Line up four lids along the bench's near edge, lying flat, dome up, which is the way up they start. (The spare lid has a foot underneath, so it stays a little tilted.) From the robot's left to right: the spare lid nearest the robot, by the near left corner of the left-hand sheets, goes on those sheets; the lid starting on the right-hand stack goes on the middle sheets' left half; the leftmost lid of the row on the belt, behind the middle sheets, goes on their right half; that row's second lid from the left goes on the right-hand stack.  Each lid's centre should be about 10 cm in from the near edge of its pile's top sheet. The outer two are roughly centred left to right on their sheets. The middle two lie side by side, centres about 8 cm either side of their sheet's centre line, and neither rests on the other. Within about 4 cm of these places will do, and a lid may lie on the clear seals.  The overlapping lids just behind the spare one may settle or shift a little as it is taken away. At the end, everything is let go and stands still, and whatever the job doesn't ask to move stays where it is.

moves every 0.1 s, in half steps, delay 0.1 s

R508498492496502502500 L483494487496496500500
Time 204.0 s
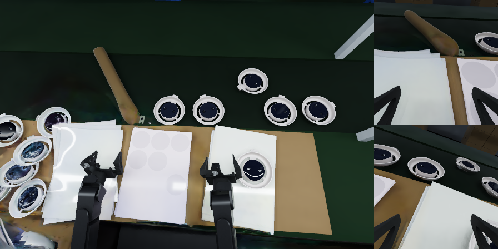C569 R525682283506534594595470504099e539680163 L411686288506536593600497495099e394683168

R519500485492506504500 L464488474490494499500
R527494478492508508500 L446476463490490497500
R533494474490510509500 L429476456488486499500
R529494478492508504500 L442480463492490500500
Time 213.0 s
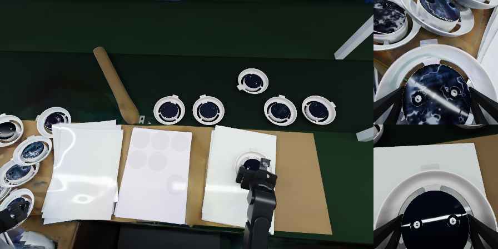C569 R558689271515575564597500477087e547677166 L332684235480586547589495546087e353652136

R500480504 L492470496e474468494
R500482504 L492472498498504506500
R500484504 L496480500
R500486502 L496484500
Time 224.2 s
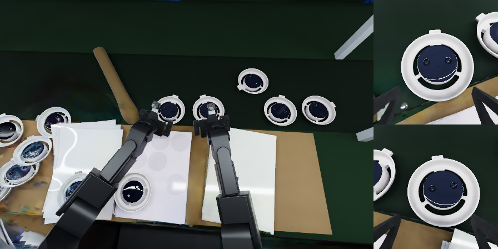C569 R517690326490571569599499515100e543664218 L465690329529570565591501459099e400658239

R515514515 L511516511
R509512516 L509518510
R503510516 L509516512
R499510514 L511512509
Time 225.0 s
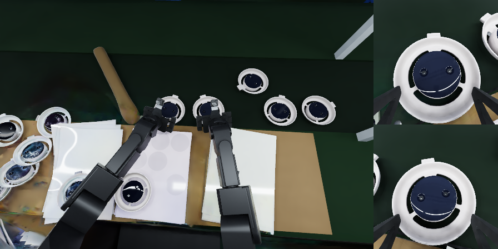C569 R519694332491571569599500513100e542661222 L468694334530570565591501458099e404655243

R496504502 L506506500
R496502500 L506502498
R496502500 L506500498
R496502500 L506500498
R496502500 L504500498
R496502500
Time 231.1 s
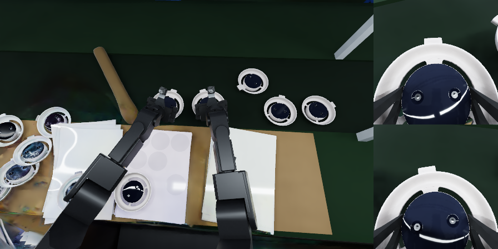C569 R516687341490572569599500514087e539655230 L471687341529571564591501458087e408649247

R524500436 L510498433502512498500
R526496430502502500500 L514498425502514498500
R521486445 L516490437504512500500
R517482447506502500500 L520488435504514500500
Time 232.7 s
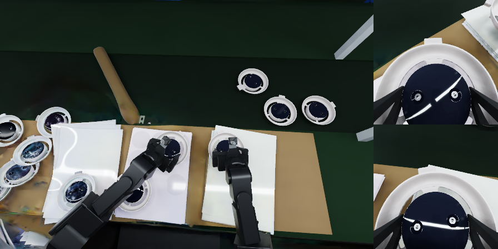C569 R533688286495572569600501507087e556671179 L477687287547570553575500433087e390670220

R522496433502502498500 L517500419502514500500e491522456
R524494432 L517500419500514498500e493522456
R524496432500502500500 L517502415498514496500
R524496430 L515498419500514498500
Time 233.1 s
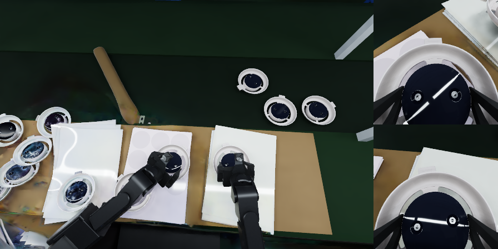C569 R537688274495573569600501506087e559671167 L478687275551570551570500429087e388673214

R524496434502504498500 L513500419500516500500
R522498433 L517500417498516500500
R520498433 L515500417500514500500
R524498434500502498500 L515500419500514498500
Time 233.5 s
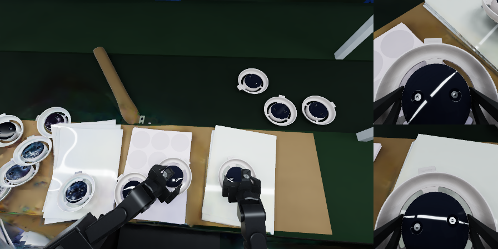C569 R541688261497572569600501504087e561668154 L480687261554570547564501424087e386675208

R518498461 L511502443498510498500
R508504471 L508508459500506500500
R509508475 L508512465
R512518465 L509520453496508500500
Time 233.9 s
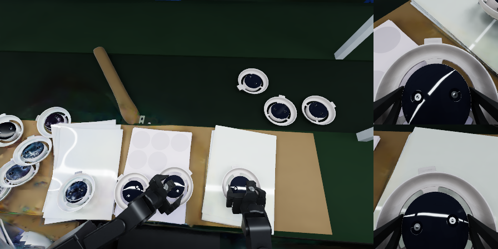C569 R544689253498571570600501503087e562665145 L481688254556569545562501421087e384676204

R510520469 L508520457496508500500
R509510483 L504510472e497506480
R508510492 L505512478e501506480
R504514496 L507514484
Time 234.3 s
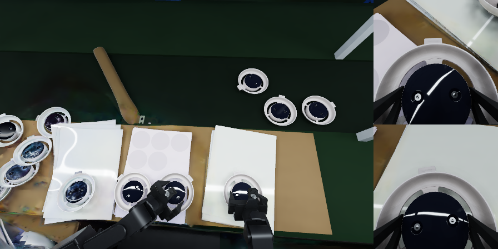C569 R545691249498572570600501503087e562663140 L482692248557570543559501420087e384677201

R504520496 L506514492
R504524496 L506516494
R502528496 L503522490
R500526494 L503520490
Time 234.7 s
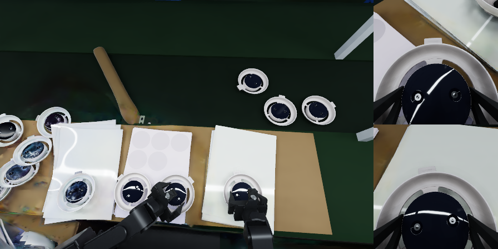C569 R546692250497571571600501503087e562662139 L482693248558569543559500420087e384677199

R500520494 L503514490
R500514496 L504508492
R500512498 L504506492
R498512498 L504506492
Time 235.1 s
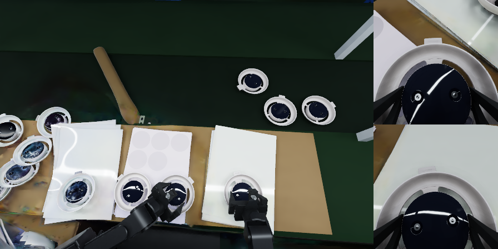C569 R546693249498571570600501503087e562662139 L482694248558570543559500420087e384677199

R498512498 L504506492
R498510498 L502504494
R496506498 L502502496
L502500496
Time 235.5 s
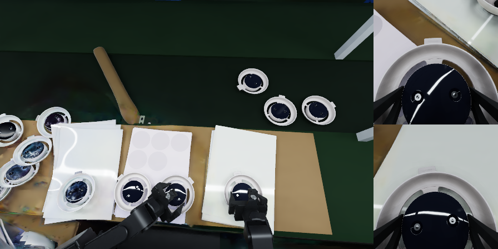C569 R546694249498572570600500503087e562662139 L482694248557570543559500420087e384677198

L502500496
L502500496
hold
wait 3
R500500500500500500514 L500500500500500500514
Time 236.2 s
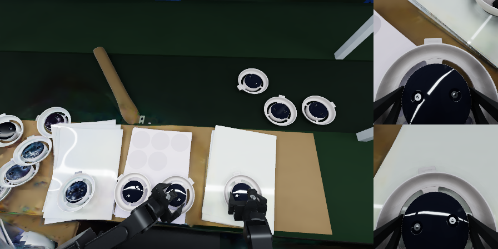C569 R546694249498572570600500503088e562663139 L482695247558570542559500419088e384677198

R500500500500500500514 L500500500500500500514
R500500500500500500511 L500500500500500500511
hold
hold
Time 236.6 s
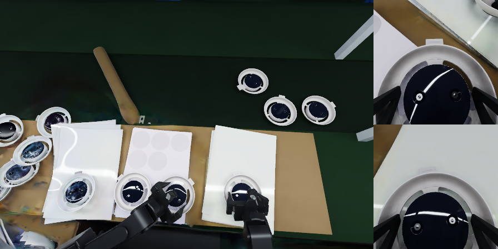C569 R546694249498572570600500503099e562663139 L482695247558570542559500419099e384677198

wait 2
R500476500 L500478500
R500454500 L500454500
R502422494 L496420498
R505398488506500500500 L488398499506500496500
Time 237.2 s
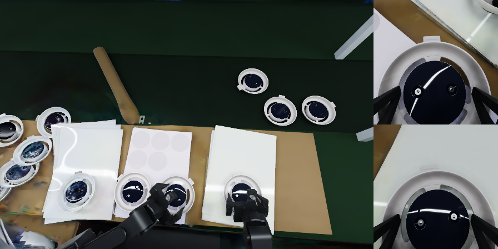C569 R544690247497574567600502502099e562662138 L481691245555573539559499419099e384677199

R511396477508500496500 L484392497508500494500
R508408469506498496500 L478400497508498492500
R503446478 L484436501506498494500
R506470496506498496500 L492466508506498496500
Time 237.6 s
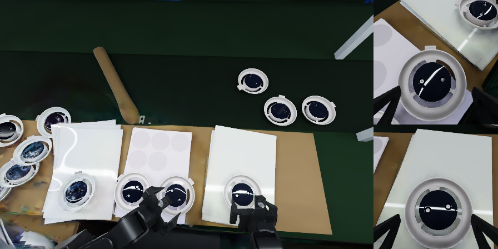C569 R545675242497573569600501503099e564659136 L478675241558571540558499419099e384677200

R506488502 L495486514
R506494500 L495492514
R506494500 L495492514
R506494500 L495492514
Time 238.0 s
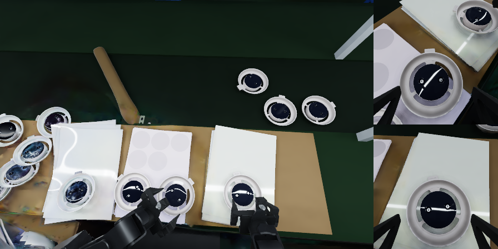C569 R545675243497572569600501503099e565658135 L478675241558570541558499419099e384677200

R506494500 L495494512
R504496500 L496498508
L496500504
hold
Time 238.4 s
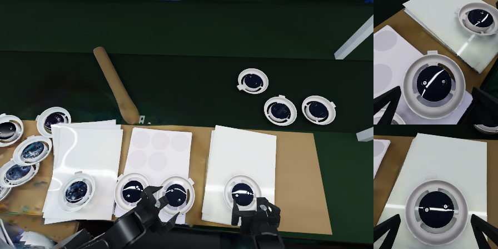C569 R546674243498572569600500503099e565658135 L478674243558570542559500419099e384677201

hold
hold
hold
hold
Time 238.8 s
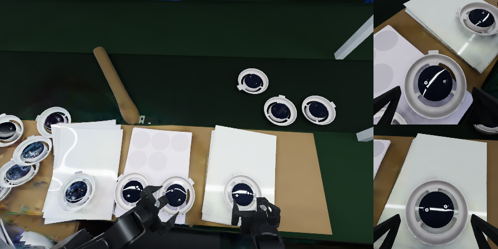C569 R546674243498572570600500503099e566658135 L477674243558570542559500419099e383676201

hold
hold
hold
hold
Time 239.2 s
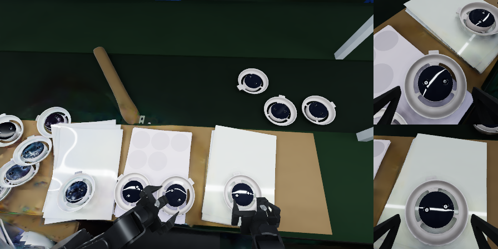C569 R546674243498572570600500503099e566658135 L477674243558570542559500419099e383676201

hold
hold
hold
hold
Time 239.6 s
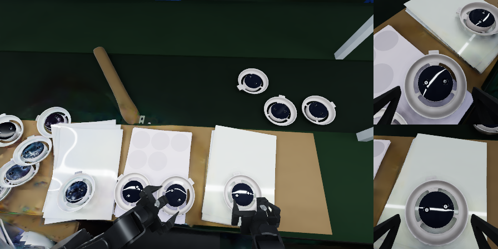C569 R546674243498572570600500503100e566658135 L477674243558570542559500419099e383676201

hold
hold
hold
hold
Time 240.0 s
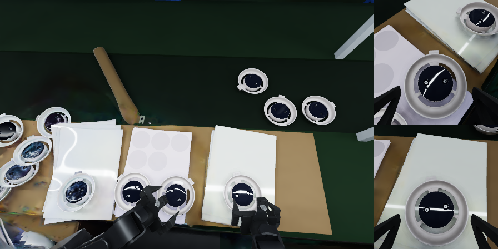C569 R546674243498572570600500503100e566658135 L477674243558570542559500419099e383676201

done
